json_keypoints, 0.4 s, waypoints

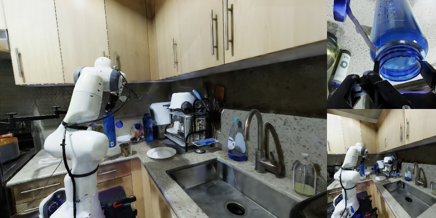R 208 664 481, -38 22 -90, -51 -86 1, 60. Camera 36 -669 632, 45 89 -11, 89 -46 -6
{"arm": {"points": [253.4, 637.8, 588.6, 227.9, 698.6, 480.6, 187.2, 629.3, 481.1]}}

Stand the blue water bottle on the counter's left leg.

{"arm": {"points": [252.3, 634.2, 555.7, 218.7, 677.2, 446.9, 198.8, 642.7, 446.8]}}
